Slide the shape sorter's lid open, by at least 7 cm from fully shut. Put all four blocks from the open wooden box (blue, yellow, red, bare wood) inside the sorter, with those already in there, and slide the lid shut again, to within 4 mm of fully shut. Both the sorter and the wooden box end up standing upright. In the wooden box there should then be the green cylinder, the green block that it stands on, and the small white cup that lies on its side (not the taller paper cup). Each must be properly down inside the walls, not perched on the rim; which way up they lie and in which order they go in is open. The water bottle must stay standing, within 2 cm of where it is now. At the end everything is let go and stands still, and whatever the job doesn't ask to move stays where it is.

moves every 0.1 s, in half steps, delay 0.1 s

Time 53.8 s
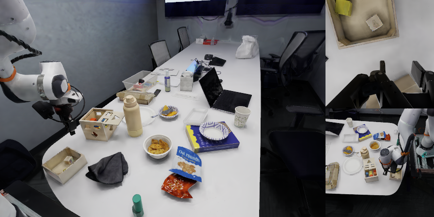C532 R380628400493600495418497557043e410476332

R492524444510442491500
R490526448510446491500
R491528452510450491500
R491534457510454493500
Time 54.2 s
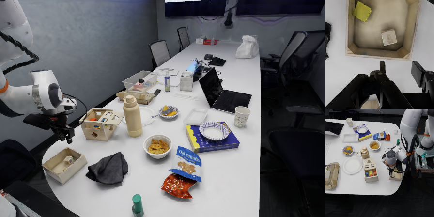C532 R379633391496600496407498535043e409476333

R490538458510458493500
R491550470509464495500
R492560479508470497500
R492570492505482498500
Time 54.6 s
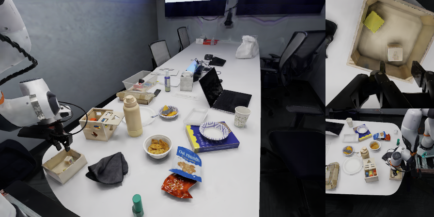C532 R378639384500600498401500516043e406478335

R492574503504492500500
R492566512
R492556518
R493536521
